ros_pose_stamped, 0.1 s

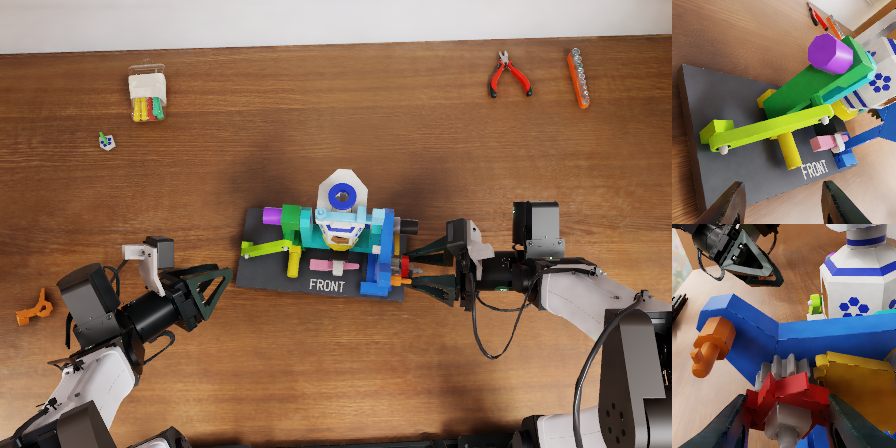R 261 -89 127, 11 98 -17, 98 -13 -16, 38. L 274 194 101, 58 -74 -33, -40 -61 68, 38. Camera 33 35 906, 36 -2 -93, -4 -100 1
right_pose: {position: {x: 0.2610, y: -0.0891, z: 0.1271}, orientation: {x: -0.607, y: -0.464, z: -0.445, w: 0.468}}
right_gripper: {position: 0.0378}
left_pose: {position: {x: 0.2742, y: 0.1936, z: 0.1013}, orientation: {x: 0.814, y: -0.040, z: 0.380, w: 0.438}}
left_gripper: {position: 0.0380}

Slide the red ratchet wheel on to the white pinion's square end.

right_pose: {position: {x: 0.2594, y: -0.0834, z: 0.1270}, orientation: {x: -0.610, y: -0.457, z: -0.435, w: 0.480}}
right_gripper: {position: 0.0244}
left_pose: {position: {x: 0.2742, y: 0.1937, z: 0.1014}, orientation: {x: 0.813, y: -0.040, z: 0.380, w: 0.438}}
left_gripper: {position: 0.0383}
